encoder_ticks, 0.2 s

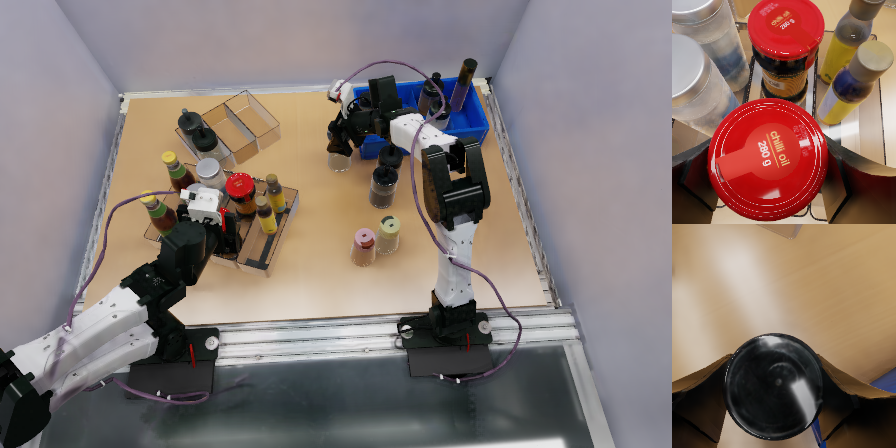R joints 14 119 88 -13 -42 -32, 485 -84 110, 36 78 -52, 90 -43 -1, 62. L joints -42 39 17 -1 -27 -11, 242 184 131, 91 -21 -36, -23 -97 -1, 66. Camera -200 -49 955, 46 -2 -89, -6 -100 0
2203,3401,3048,1905,1576,1682,62,1571,2493,2239,2032,1737,1927,66

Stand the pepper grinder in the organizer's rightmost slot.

2203,3399,3052,1900,1575,1683,47,1571,2521,2195,2112,1741,1929,49
